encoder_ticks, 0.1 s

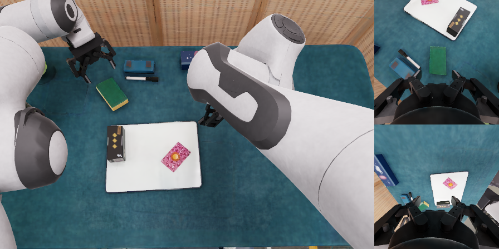R joints 14 7 1 -127 31 134 37, 524 -54 201, -1 37 -93, -100 -2 1, 85. L joints 5 55 3 -64 -15 100 107, 688 279 80, -28 -24 -93, -64 77 0, 85. Camera 213 -19 857, 37 0 -93, 4 -100 1
2202,2128,2057,605,2395,3577,2465,85,2102,2678,2083,1320,1882,3189,3263,85

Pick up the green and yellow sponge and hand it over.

2202,2128,2057,605,2395,3577,2465,85,2103,2678,2080,1305,1884,3203,3266,85
